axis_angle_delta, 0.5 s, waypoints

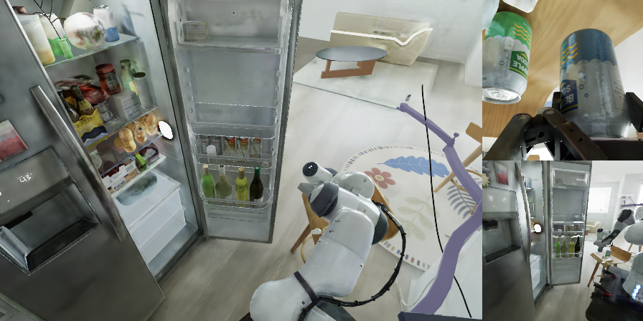R 403 -726 733, 3 -62 -79, 100 -3 6, 66. Camera -66 218 1762, 59 -46 -66, -62 -78 -1

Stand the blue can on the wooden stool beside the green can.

position: 0.7 -0.6 -5.8; rotation: -0.85 -0.52 0.07 0.8; gripper: 2.6
